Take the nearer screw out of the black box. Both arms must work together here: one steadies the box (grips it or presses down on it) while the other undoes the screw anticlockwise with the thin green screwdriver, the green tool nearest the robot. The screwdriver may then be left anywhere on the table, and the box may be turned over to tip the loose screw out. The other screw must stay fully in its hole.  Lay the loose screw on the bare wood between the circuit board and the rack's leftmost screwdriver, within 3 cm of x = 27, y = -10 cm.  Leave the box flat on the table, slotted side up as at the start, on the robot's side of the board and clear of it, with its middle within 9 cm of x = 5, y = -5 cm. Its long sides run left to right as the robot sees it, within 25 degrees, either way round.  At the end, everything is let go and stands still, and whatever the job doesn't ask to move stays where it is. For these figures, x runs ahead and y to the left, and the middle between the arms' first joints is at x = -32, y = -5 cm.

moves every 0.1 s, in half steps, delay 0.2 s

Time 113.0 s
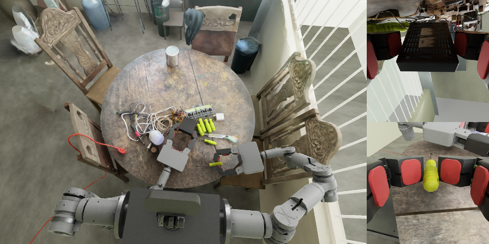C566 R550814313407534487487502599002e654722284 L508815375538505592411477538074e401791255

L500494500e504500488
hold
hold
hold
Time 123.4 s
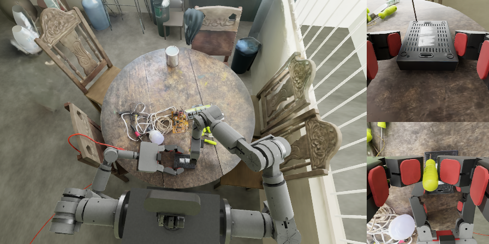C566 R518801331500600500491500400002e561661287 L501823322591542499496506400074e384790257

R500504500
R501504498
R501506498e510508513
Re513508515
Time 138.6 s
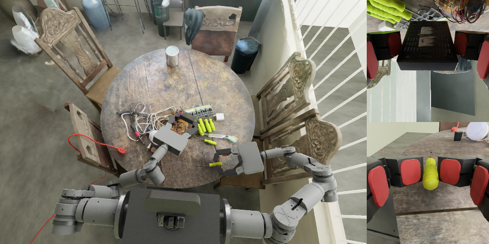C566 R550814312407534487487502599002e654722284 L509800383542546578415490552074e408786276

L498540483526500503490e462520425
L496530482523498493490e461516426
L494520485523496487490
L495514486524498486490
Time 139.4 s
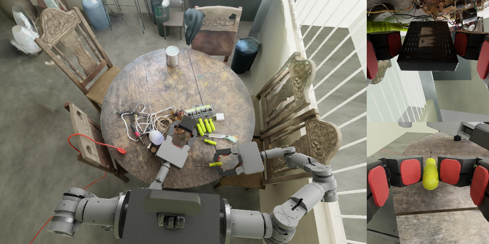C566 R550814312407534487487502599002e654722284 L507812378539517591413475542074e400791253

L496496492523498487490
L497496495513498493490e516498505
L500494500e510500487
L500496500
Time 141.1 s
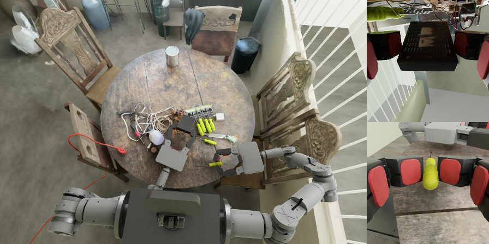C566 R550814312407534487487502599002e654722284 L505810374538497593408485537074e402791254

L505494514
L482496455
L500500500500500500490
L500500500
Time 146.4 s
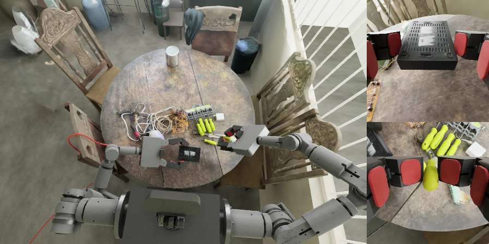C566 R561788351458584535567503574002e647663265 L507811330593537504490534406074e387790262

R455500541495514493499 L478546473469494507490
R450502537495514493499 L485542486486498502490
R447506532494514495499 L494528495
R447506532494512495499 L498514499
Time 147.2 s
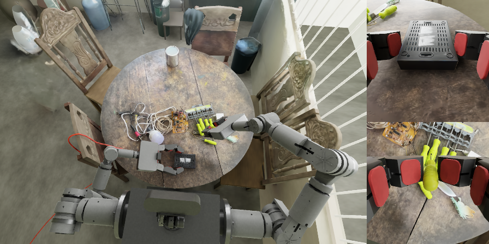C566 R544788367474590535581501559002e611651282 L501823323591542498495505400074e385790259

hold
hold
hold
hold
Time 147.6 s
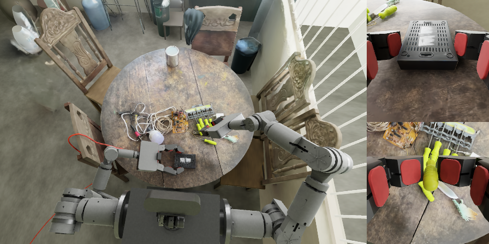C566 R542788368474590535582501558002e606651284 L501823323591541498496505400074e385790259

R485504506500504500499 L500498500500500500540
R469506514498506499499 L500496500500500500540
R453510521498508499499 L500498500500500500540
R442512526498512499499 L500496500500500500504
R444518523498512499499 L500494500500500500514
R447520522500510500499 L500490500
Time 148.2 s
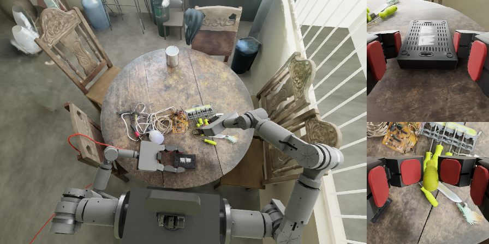C566 R535790372477591536585500553002e598652287 L501824323591541498496505400106e385790259

R456526517500508500499 L500480500
R460528515498508499499 L500474500
R471532511498508499499e449520511 L500458500
R477536507500506500499 L500444500
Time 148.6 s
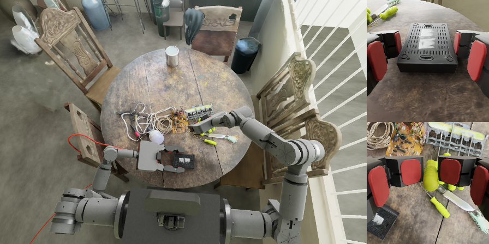C566 R525794376480591537588500547002e585655290 L500821323591542498496505400106e385790259

R484538505 L500444500
R488538503500504500499 L500450500
R493528502 L500466500
R497522500 L501478498e555500507
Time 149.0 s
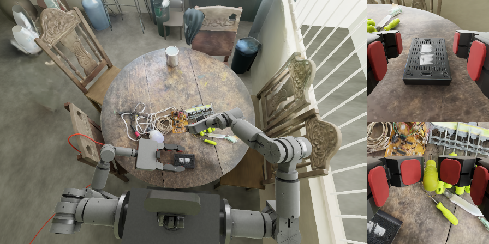C566 R521801377482591537590500543002e578660292 L501811322591541498496504400106e386790262

R500510500 L501490498e547500501
L501494498e510500503
Le489500504
Le489500504
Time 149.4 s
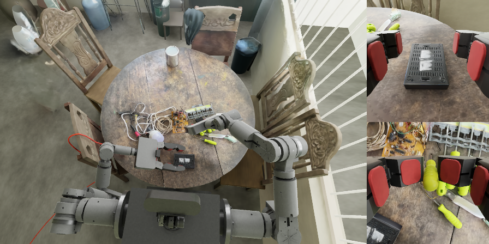C566 R521805377482591537591500542002e576662294 L501807322591541496495504400106e394790263

Le489500504
R500502500 L500500500500500500500
R500504500
R500506500
R500506500
R500506500
R500504500
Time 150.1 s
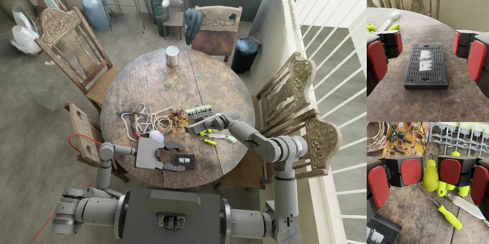C566 R521805378482591538591500542002e576662294 L501807322591541496494504400106e394790263

R500504500
R500506500
R498506499
R498506499
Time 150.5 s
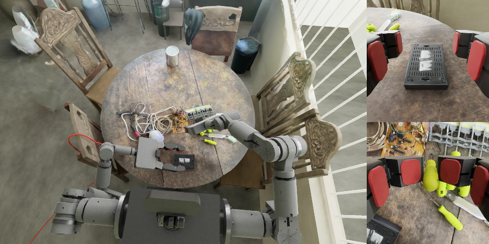C566 R521806378482591538591500542002e576662294 L501807322591541496494504400106e394790263

R500506500
Re509504507
R501502498
R502504497
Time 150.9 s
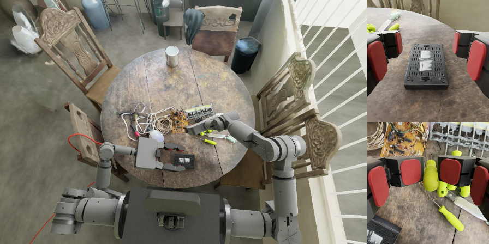C566 R520807378482591538591500542002e575663295 L501807322591541496494504400106e394790263

R501504496
R502504497
R502504497
R500500500
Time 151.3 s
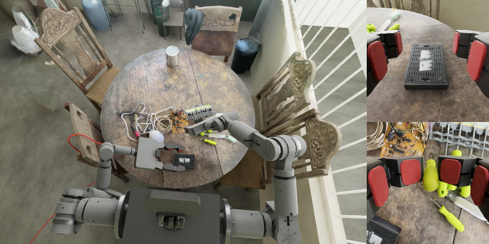C566 R520808378482591538591500542002e576663295 L501807322591541496494504400106e394790263

R500500500
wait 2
R501502498
R500502497
R500502497
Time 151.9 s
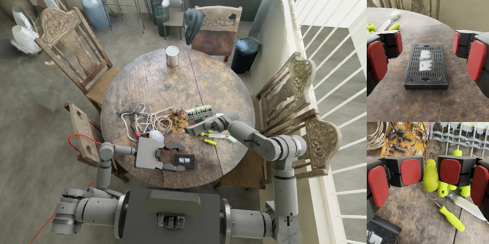C566 R520808377482591538591500542002e576663295 L501807322591541496494504400106e394790263

R502502497
R501504496
R501504496
R502504497
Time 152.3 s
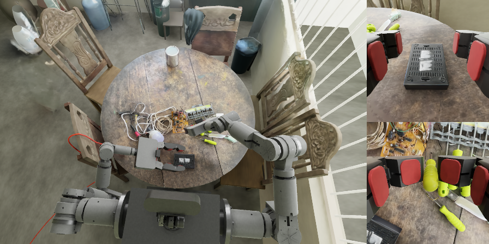C566 R520808377482591538591501542002e576663295 L501807322591541496494504400106e394790263

R501504496
R501502496
R502502497
R502504497
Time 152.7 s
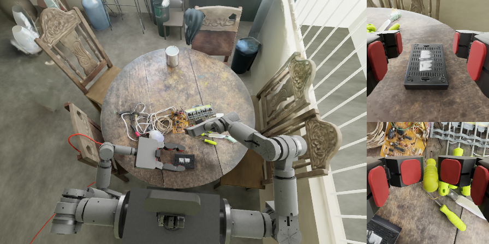C566 R520809376482591538591501542002e576663295 L501807322591541496494504400106e394790263

R501504496
R501504496
R502502497
R502502497
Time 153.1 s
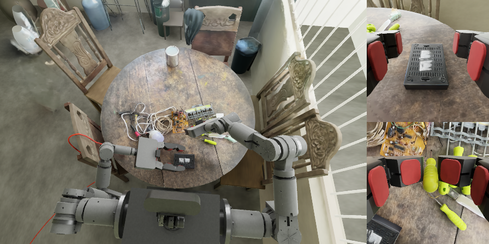C566 R521809376482591538591501542002e576663295 L501807322591541496494504400106e394790263

R501504496
R501504496
R502504497
hold
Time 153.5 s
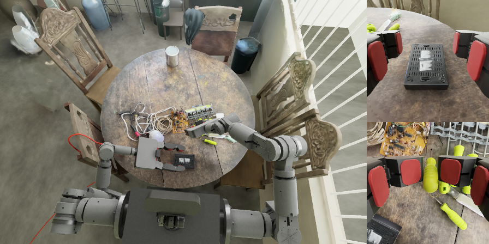C566 R521810375482591538591501542002e576663295 L501807322591541496494504400106e394790263

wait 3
R498500499
R496500499
R496500499
R494500498
R496498499
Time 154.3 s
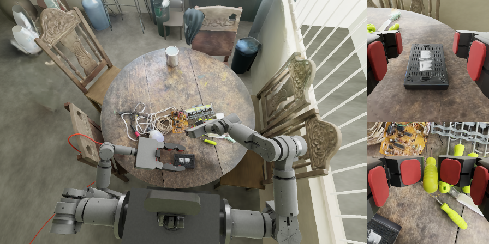C566 R521810375482591538591500542002e576663295 L501807322591541496494504400106e394790263

R496498499
R496500499
R494500501
R494498501
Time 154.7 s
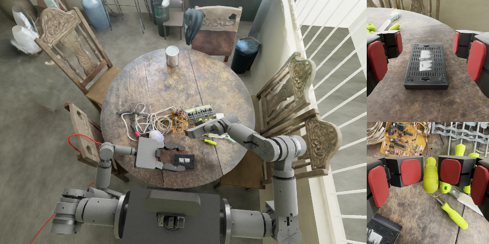C566 R520810374482591538591500542002e575663295 L501807322591541496494504400106e394790263

R496498499
R497498500
R498498503
R499498504
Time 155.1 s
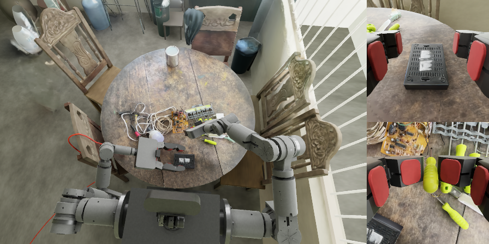C566 R520810374482591538591500542002e575663295 L501807322591541496494504400106e394790263

R499496504
hold
R500498503
hold
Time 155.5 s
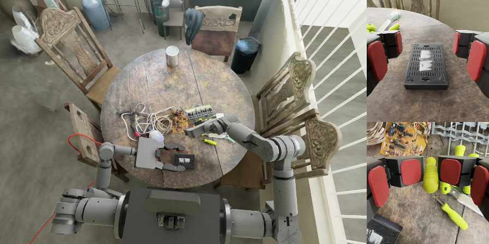C566 R520810375483591538591500542002e575663295 L501807322591541496494504400106e394790263

R503498502
R503498502e512504507
R502498504e512504507
R502498504
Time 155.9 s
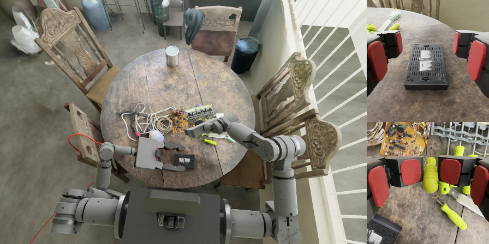C566 R520809375482591538591500542002e575663295 L501807322591541496494504400106e394790263

R503498502
R503500502
R503500502
R504500501
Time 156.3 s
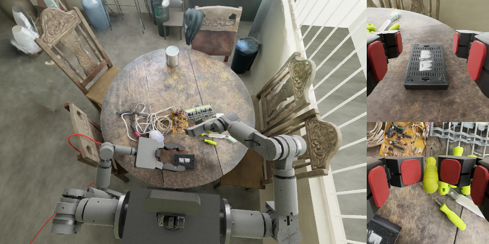C566 R521809376482591538591500542002e577664296 L501807322591541496494504400106e394790263

R503498502
R503498502
hold
R502500501
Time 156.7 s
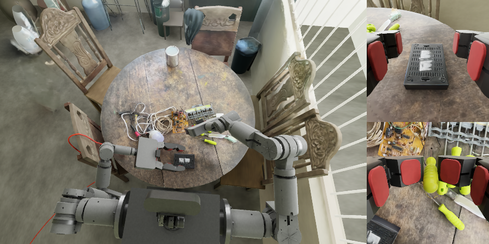C566 R522809377482591538591500542002e578664296 L501807322591541496494504400106e394790263

R503500502
R505498504
R505498504
hold
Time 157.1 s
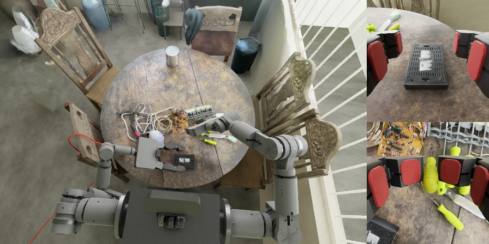C566 R522809377482591538591500542002e578664296 L501807322591541496494504400106e394790263

R497500500
R494500501
R494498501
R494498498
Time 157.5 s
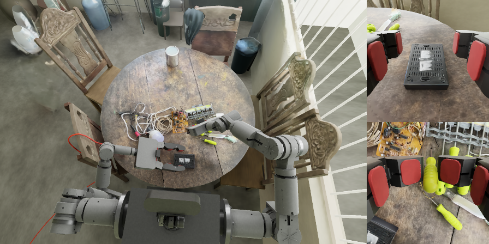C566 R523809377482591538591500542002e579664296 L501807322591541496494504400106e394790263

R496500499
R496500499
R496498499
R496498499
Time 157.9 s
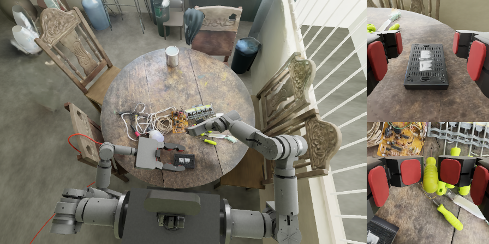C566 R522809377482591538591500542002e578664296 L501807322591541496494504400106e394790263

R494500501
R494500501
hold
hold
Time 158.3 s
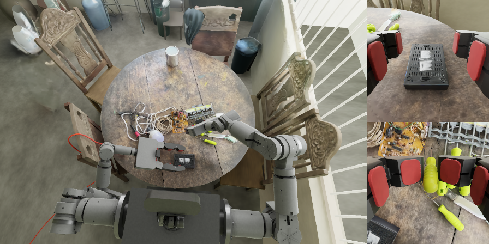C566 R521809377483591538591500542002e578664296 L501807322591541496494504400106e394790264

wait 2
R506496499500492500499 L495494516500498503460
R511492499500486500499 L491488534502494507460
R517490498500480500499 L486480557505490514473
R518488499498474499499 L483472570504486518460
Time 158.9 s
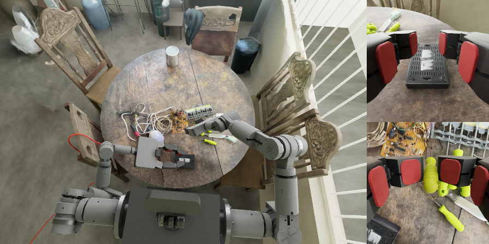C566 R521808377481591537589501545002e580664297 L500807324591542497495504400059e397788266

R520490500498472499499 L484470579507486521500
R520492503500472500499 L489472575510488520510e575452563
R520492500500474500499 L494476579511490521500
R520490500498474499499 L496484583513492523500
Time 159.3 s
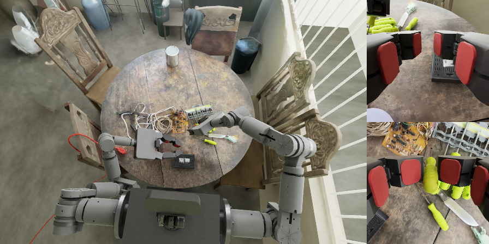C566 R524806376475591532579500561002e592666299 L497802339585553505502507400031e416781278

R517494501498472499499 L502486585514498524508e465472577
R516496502497472500499 L508488585516500525514e453466583
R514498501497478500499 L513494584516502525500
R510500500500484500499 L520500582515504527500
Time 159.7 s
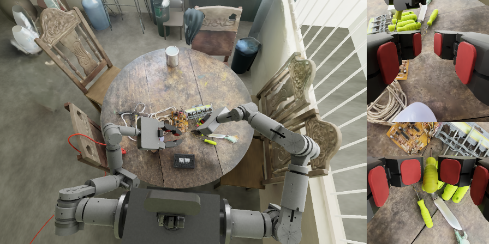C566 R528804377469591526565500576002e603671302 L497798356574566514503517401029e415774293

R504500501500492500499 L528504578515506527515e482436578
R502500501 L535508573513508525500e478428577
L534520564510508523500
L538522558510508520508
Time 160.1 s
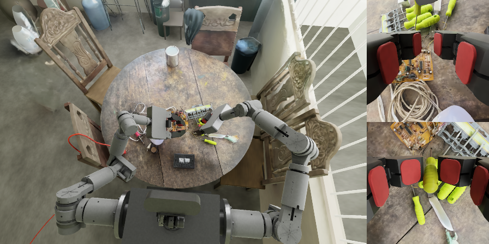C566 R530804377467592522557501582002e606674303 L502799372561577518495527404024e412762308

L541528548510510516510e505438539
L540532544509510512500e494442536
L525532530505508507505
L516524518503506502522
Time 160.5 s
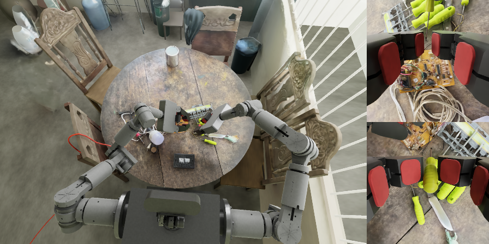C566 R530804377467592522557501582002e606674303 L511805383552583520485532406016e414750317

L507512508e490488510
L503502502e485492509
L499500502500500500511
L500500500500500500512
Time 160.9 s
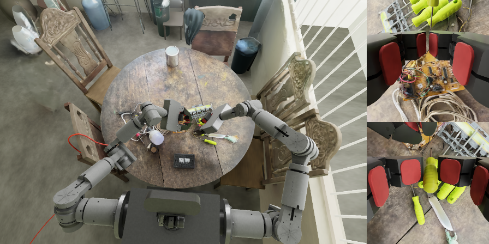C566 R530804377467592522557501582002e606674303 L513810386550584520481533407019e413745320

hold
L500500500500500500507
L500500500500500500508
hold
